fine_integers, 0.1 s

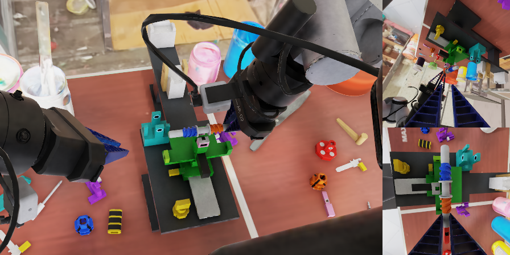R 368 -52 270, 14 25 -96, 99 -4 13, 12. L 310 161 361, 11 -67 -74, 86 43 -27, 19. Camera 38 198 856, 49 -26 -83, -28 -95 14
36838,-5227,27034,-21606,-21175,-4276,1236,31003,16086,36129,12389,22536,-7879,1850

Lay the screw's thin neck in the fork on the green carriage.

36717,-5218,26920,-21515,-21259,-4268,0,31020,16075,36137,12405,22534,-7873,1841
